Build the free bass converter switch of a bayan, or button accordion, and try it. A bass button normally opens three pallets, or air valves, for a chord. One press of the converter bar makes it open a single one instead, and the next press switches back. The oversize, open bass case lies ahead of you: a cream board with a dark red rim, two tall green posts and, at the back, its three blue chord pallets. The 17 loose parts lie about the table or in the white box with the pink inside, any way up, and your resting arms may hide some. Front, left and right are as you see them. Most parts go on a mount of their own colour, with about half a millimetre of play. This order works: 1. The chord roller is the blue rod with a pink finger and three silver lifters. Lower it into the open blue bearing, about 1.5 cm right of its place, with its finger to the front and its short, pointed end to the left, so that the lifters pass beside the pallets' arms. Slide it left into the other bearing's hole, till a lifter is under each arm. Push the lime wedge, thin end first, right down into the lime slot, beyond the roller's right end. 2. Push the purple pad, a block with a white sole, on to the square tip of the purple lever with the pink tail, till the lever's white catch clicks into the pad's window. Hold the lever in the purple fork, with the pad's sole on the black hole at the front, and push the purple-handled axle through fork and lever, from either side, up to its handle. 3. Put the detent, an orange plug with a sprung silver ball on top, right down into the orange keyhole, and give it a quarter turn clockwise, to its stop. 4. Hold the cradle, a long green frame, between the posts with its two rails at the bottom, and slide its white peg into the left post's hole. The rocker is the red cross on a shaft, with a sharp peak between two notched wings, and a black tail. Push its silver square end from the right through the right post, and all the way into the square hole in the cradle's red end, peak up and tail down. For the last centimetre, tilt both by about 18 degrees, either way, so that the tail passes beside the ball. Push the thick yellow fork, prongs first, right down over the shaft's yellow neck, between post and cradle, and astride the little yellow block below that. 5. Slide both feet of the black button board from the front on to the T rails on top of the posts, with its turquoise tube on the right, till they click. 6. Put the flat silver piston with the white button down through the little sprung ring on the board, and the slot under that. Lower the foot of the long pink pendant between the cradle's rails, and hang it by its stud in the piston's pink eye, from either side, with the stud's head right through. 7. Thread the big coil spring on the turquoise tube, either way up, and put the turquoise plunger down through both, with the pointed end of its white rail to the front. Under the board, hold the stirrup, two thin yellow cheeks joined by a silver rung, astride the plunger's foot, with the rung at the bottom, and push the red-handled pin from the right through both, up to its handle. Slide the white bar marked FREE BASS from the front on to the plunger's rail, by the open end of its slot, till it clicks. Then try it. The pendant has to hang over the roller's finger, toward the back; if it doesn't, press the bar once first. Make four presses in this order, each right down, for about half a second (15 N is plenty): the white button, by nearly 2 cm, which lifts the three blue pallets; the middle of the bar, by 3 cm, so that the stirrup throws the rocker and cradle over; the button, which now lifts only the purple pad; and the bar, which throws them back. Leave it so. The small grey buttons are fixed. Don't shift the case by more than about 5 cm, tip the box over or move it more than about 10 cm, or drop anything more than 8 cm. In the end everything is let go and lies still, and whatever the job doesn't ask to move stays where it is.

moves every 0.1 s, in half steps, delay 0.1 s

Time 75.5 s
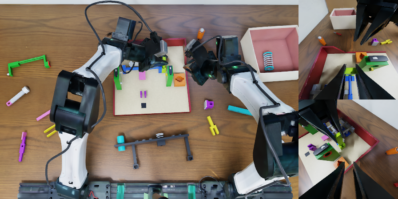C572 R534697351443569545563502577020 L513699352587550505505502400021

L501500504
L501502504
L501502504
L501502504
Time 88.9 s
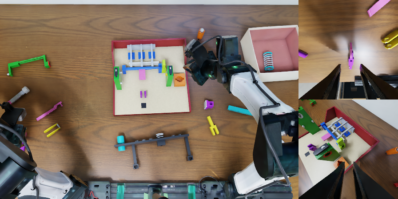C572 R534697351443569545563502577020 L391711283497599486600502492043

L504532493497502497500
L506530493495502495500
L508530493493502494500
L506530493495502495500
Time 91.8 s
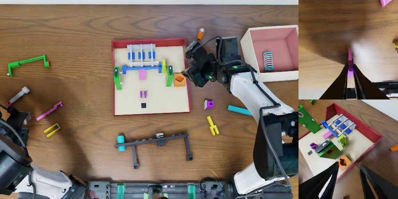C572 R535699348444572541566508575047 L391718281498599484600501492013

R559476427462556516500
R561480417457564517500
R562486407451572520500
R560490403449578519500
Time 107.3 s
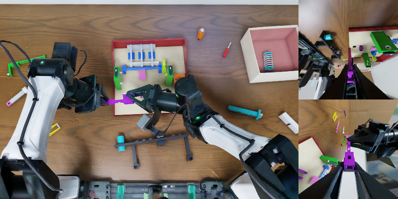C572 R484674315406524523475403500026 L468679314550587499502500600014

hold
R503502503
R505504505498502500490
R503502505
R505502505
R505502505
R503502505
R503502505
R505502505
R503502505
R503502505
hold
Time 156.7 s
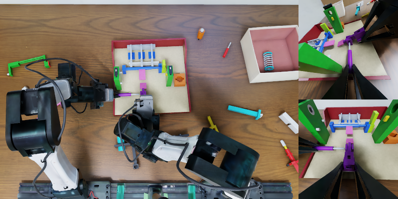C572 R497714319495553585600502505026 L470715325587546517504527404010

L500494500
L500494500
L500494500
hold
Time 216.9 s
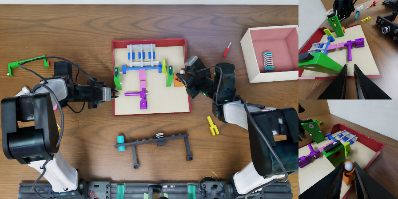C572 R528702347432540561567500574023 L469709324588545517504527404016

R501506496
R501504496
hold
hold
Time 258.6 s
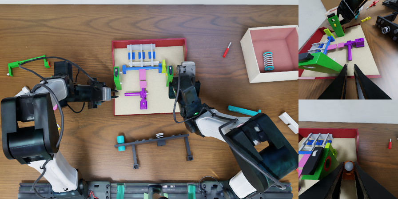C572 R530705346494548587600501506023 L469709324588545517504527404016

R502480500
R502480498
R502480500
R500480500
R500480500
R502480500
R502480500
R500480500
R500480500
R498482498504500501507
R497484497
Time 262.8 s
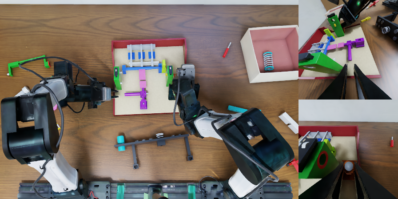C572 R530709345494547588600501506023 L469709324588545517504527404016

R500506498
R500506498
R500506498
R500506498
R500506498
R500506498
R502506498
R502506498
R502506498
R502504498
R500504500
R500502500500500498514
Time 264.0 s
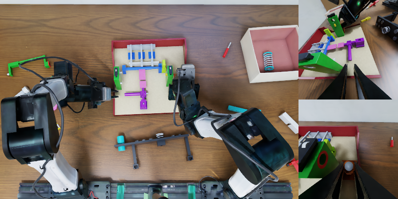C572 R530709345495546588600501505023 L469709324588545517504527404016

R500502500500500498511
R498490508504500501505
R490490506
R490492506
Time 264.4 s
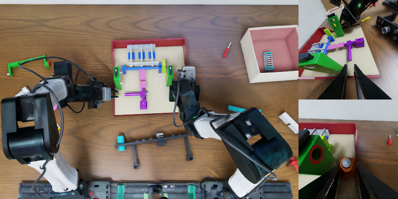C572 R532711344497548588600499504034 L469709324588545517504527404016

R490490506
R491486496
R493480486
R492476480
R493472478
R494470480
R499468485505502503500
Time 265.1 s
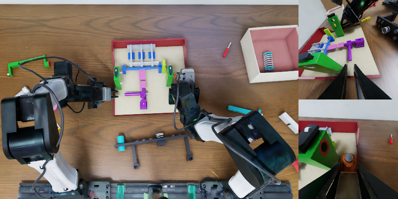C572 R530710341495549587600499507034 L469709324588545517504527404016

R503464488505502503500
R505462489507504504500
R508462493509506504500
R505456505513508507500
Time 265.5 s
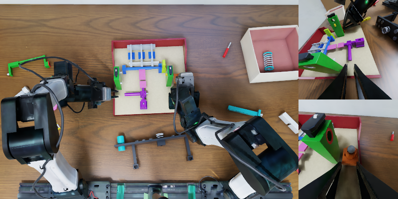C572 R530712337493553584600498510034 L469709324588545517504527404016

R502440519518510510500
R503440521518510510500
R503438523519508508500
R503440523519508508500
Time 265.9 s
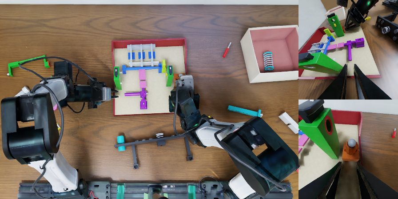C572 R530713335493554584599498510034 L469709324588545517504527404016

R503448521517508508500
R506464518511508505500
R505476513508508502500
R502482511506504501500
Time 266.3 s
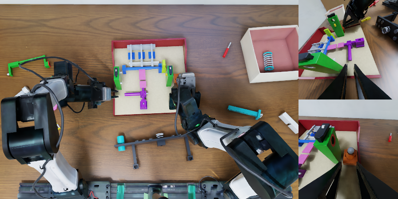C572 R530708337493550586600500508034 L469709324588545517504527404016

R500486510
R496488507
R495492505
R497494503
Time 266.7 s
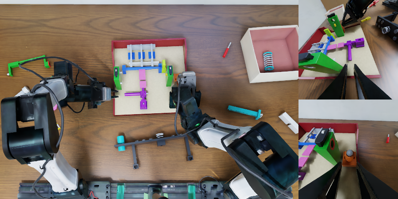C572 R530707337494548587600500507034 L469709324588545517504527404016

hold
hold
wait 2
R505496489495494495500
R511492478490490490500
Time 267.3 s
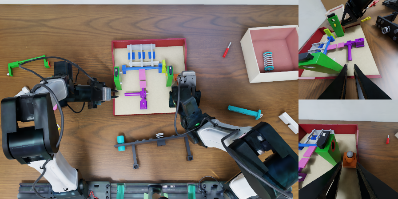C572 R530706338494548588600501507034 L469709324588545517504527404016

R515488469489486485500
R516490465487482485500
R519498459484480482500
R521504453482478482500
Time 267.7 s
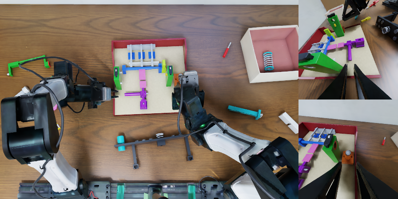C572 R532701334492552585599496511034 L469709324588545517504527404016

R523508442480474479500
R527510432476470478500
R534524419468458470500
R536534412461448465500
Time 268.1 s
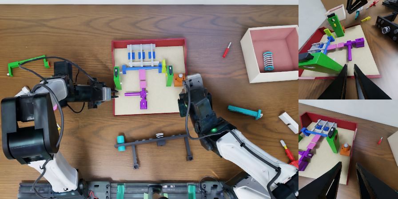C572 R537697326489560579597488523034 L469709324588545517504527404016

R527544414455434463500
R517544422452424467500
R504534437454414477500
R490520451457408489500
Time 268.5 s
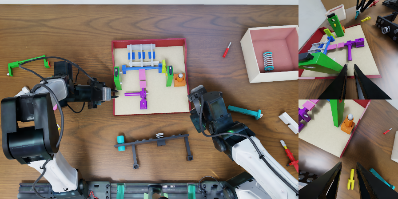C572 R546702313486581557584479550034 L469709324588545517504527404016

R482514463460404503500
R477516464460400514500
R472502479468402532500
R464488494477402548500
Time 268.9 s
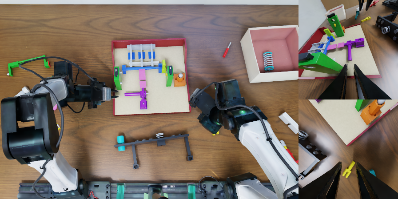C572 R548704308471592526557495582034 L469709324588545517504527404016

R461472528494410566500
R459462556507418579500
R457466585517436582500
R457472603523450579500
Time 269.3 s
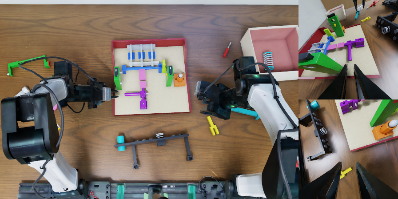C572 R546701316443582501521513597034 L469709324588545517504527404016

R456488597520464566500
R456498587517474553500
R463508567511484543500
R467514556506488538500
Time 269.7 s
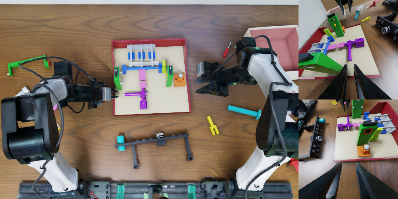C572 R541700334424564497500505600034 L469709324588545517504527404016

R472520545501492533500
R473524537500492529500
R477524530498494526500
R477524528496496526500
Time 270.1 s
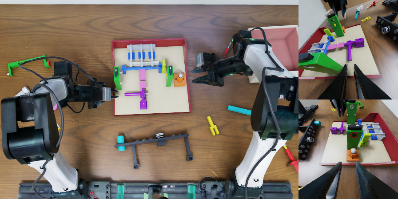C572 R538702344417556497496500600034 L469709324588545517504527404016

R481520512493496521500
R484516500492498517500
R487512493493498515500
R487512493493498513500
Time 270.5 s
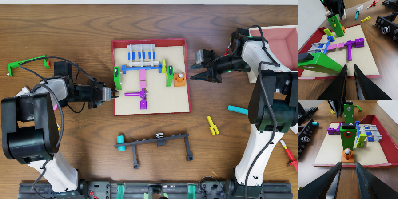C572 R537703347415552496494498600034 L469709324588545517504527404016

R489512493491500512500
R490514492491500512500
R490512492492500510500
R493506492494500507500
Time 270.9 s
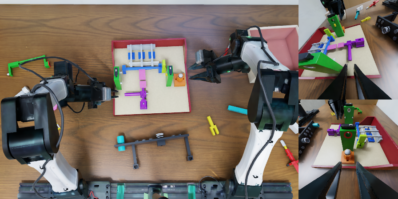C572 R537704347413549495494499600034 L469709324588545517504527404016

R495504493
R497504495
R499506494
R499506494
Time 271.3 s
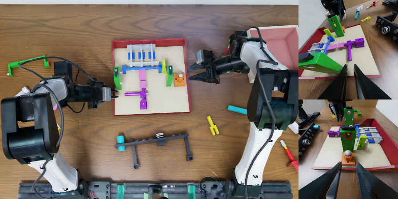C572 R536704347412547495494500600034 L469709324588545517504527404016

R499506494
R499506494
R501504496
R500504498
hold
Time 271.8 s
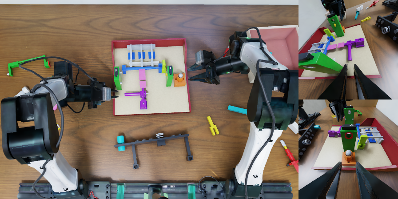C572 R536705346412547495494501600034 L469709324588545517504527404016

hold
R488508497
R478514497
R474514496
R478508499
R483504502
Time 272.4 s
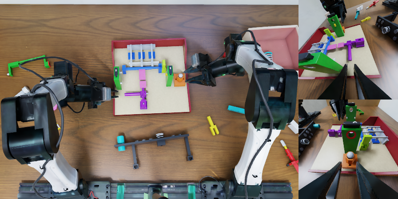C572 R533708345412547493493501600034 L469709324588545517504527404016

R485500503
R489498502
R489496504
R489496506
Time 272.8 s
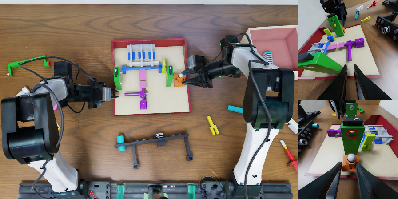C572 R530710344412547493493502600034 L469709324588545517504527404016

R487496505
R489494504
R495490505
R499488506
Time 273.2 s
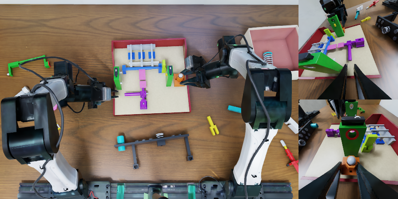C572 R529711344412547493493502600034 L469709324588545517504527404016

R499490506
R499490506
R499490506
R499490504
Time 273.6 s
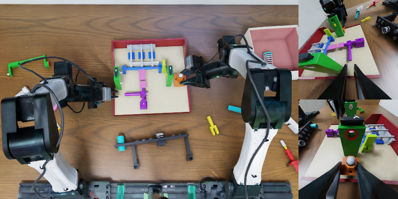C572 R529711345412547493494503600034 L469709324588545517504527404016

R499490504
R500490502
R500490502
R500490502
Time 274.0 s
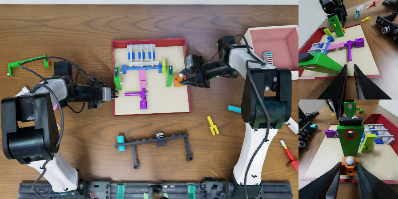C572 R529711345412547493494504600034 L469709324588545517504527404016

R500490502
R502492502
R502494502
hold
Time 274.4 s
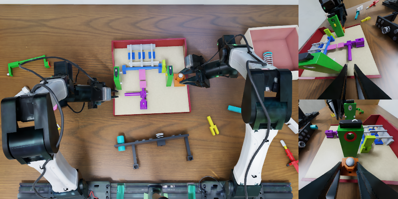C572 R528710345412547494494503600034 L469709324588545517504527404016

hold
hold
R502498500502498498467
R502500500502498498467
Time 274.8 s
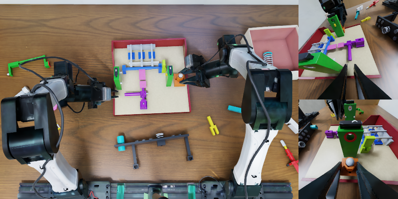C572 R528709345412547494494502600028 L469709324588545517504527404016

R502500500500500498478
R502500500502500498478
R502500500500500498478
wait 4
R500502500500510500490
R500502500500520500490
R501502496496532501490
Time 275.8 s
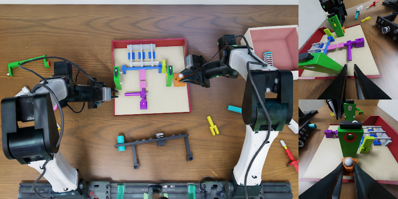C572 R528709345412547497496499600023 L469709324588545517504527404016

R501502496491538502490
R501502496487540501490
R500502498486540499490
R498502498488540499490
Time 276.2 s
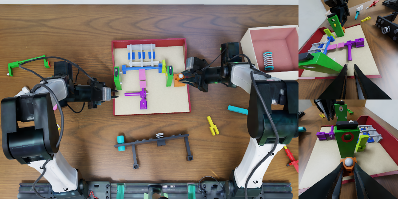C572 R529709345413546515515497599023 L469709324588545517504527404016

R500502498487540501490
R500502498487540501490
R500502498489540502490
R500502498489542502490
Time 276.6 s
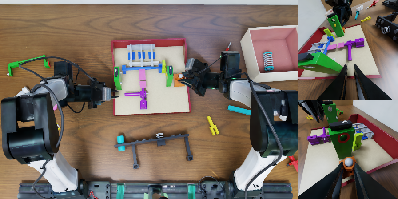C572 R529709345417547532535498594023 L469709324588545517504527404016

R500502498489542502490
R500502498491542502490
R500502498491542504490
R500504498493542505490
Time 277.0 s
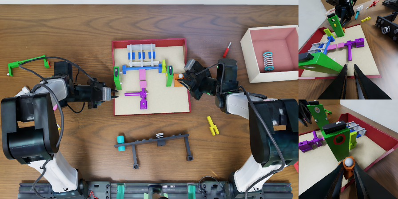C572 R529709345426547548554498584023 L469709324588545517504527404016

R500502498493542505490
R500502498493540505490
R500502498493540505490
R500502498494542507490
